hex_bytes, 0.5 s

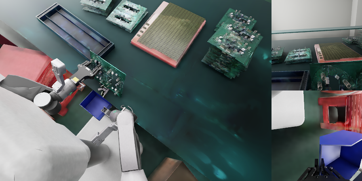R -158 783 185, -46 82 35, -65 -57 50, 4. L -191 610 373, 59 17 79, 80 1 -60, 37. Camera 701, 0 93 37, 100 0 0

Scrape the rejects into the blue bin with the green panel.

8058127FC7F78077FBFFF7AD8006507EB7EA803FFF
